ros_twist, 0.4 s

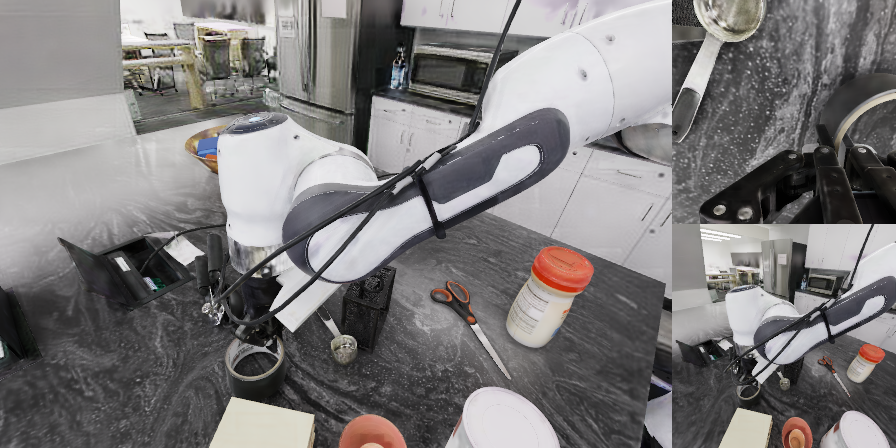R 635 348 35, -2 3 -100, 3 100 3, 8. Camera 388 571 483, 44 -70 -56, -83 -55 4

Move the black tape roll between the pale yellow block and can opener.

twist: {linear: {x: 0.001, y: -0.001, z: 0.000}, angular: {x: 0.00, y: -0.01, z: -0.01}}
gripper: {position: 0.000}
